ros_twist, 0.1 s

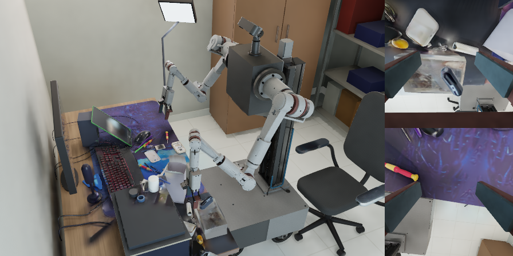R 396 -371 80, 24 2 -97, 18 -98 2, 78. L 484 407 110, 5 1 -100, 0 -100 -1, 78. Camera 867 1476 1287, -28 -78 -56, -94 34 0

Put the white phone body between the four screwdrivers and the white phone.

right_twist: {linear: {x: 0.024, y: 0.384, z: -0.007}, angular: {x: -0.15, y: 0.22, z: 1.85}}
right_gripper: {position: 0.078}
left_twist: {linear: {x: 0.000, y: 0.000, z: 0.000}, angular: {x: 0.00, y: 0.00, z: 0.00}}
left_gripper: {position: 0.078}
